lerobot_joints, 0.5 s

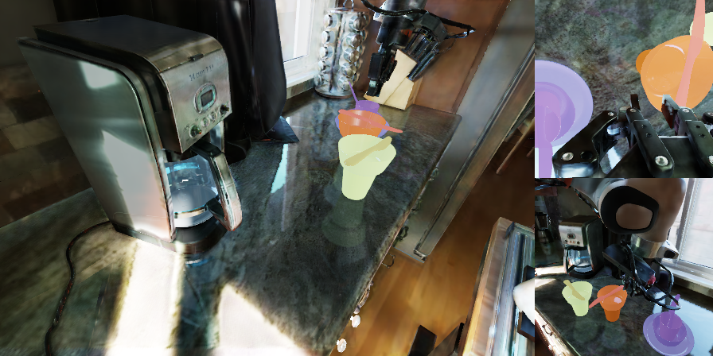R joints -8 2 -18 -116 16 112 -34, 502 -182 183, -1 26 -96, 0 96 26, 27. Camera 256 535 420, 52 -60 -61, -75 -66 1
{"j1.pos": -8.4, "j2.pos": 2.4, "j3.pos": -17.9, "j4.pos": -116.0, "j5.pos": 16.3, "j6.pos": 111.7, "j7.pos": -33.7, "grip.pos": 33}

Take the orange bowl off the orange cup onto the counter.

{"j1.pos": -8.2, "j2.pos": 1.5, "j3.pos": -17.7, "j4.pos": -119.6, "j5.pos": 16.4, "j6.pos": 114.4, "j7.pos": -34.3, "grip.pos": 33}
